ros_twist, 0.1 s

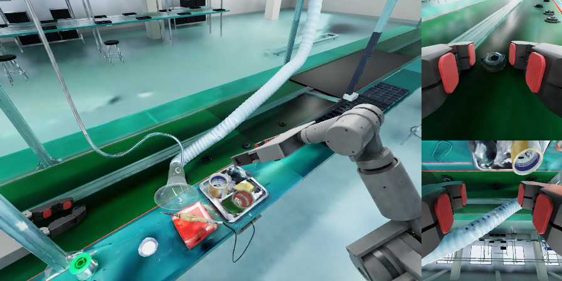R 732 -145 226, 55 39 -74, -59 81 -1, 106. L 620 587 20, 79 -48 -38, -54 -84 -5, 78. Base. Camera 134 -1 789, 77 0 -63, 0 -100 -1

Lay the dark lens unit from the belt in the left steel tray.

right_twist: {linear: {x: 0.000, y: 0.000, z: 0.000}, angular: {x: 0.00, y: 0.00, z: 0.00}}
right_gripper: {position: 0.106}
left_twist: {linear: {x: 0.007, y: 0.000, z: 0.000}, angular: {x: -0.01, y: -0.05, z: -0.03}}
left_gripper: {position: 0.074}
cmd_vel: {linear: {x: 0.000, y: 0.000}, angular: {z: 0.00}}
